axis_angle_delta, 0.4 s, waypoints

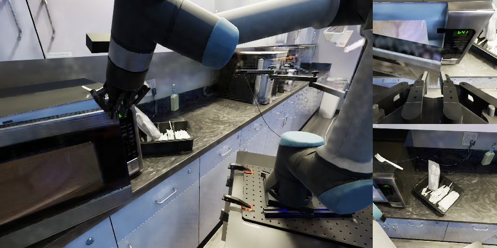R 480 239 343, 52 -26 -81, -45 -89 0, 19. Camera 192 589 493, 28 -87 -41, -95 -30 -2

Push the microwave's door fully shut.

position: 2.5 -0.2 -1.0; rotation: 0.47 0.88 -0.02 7.2; gripper: 0.0
